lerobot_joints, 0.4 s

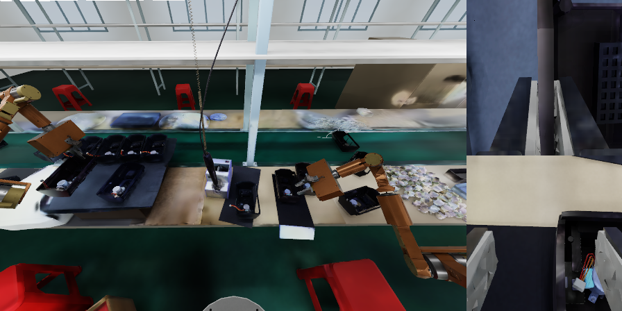R joints 134 -64 -79 -90 72 102 -63, 599 -300 164, 7 67 -74, 100 -5 5, 34. L joints 13 40 -72 -49 -63 111 88, 712 716 261, -3 -20 -98, -100 -1 3, 3. Base. Camera 208 -1 741, 73 1 -69, 0 -100 0
{"right_j1.pos": 134.1, "right_j2.pos": -63.6, "right_j3.pos": -79.3, "right_j4.pos": -90.5, "right_j5.pos": 72.0, "right_j6.pos": 102.4, "right_j7.pos": -62.6, "right_grip.pos": 40, "left_j1.pos": 12.7, "left_j2.pos": 40.0, "left_j3.pos": -72.2, "left_j4.pos": -49.2, "left_j5.pos": -63.0, "left_j6.pos": 111.4, "left_j7.pos": 88.3, "left_grip.pos": 4, "forward.pos": 0.0, "left.pos": 0.0, "turn_left.pos": 0.0}

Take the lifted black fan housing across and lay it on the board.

{"right_j1.pos": 133.0, "right_j2.pos": -60.6, "right_j3.pos": -77.1, "right_j4.pos": -85.9, "right_j5.pos": 73.9, "right_j6.pos": 102.3, "right_j7.pos": -67.6, "right_grip.pos": 40, "left_j1.pos": 17.6, "left_j2.pos": 41.7, "left_j3.pos": -72.7, "left_j4.pos": -47.6, "left_j5.pos": -62.5, "left_j6.pos": 106.1, "left_j7.pos": 90.1, "left_grip.pos": 0, "forward.pos": 0.0, "left.pos": 0.0, "turn_left.pos": 0.0}
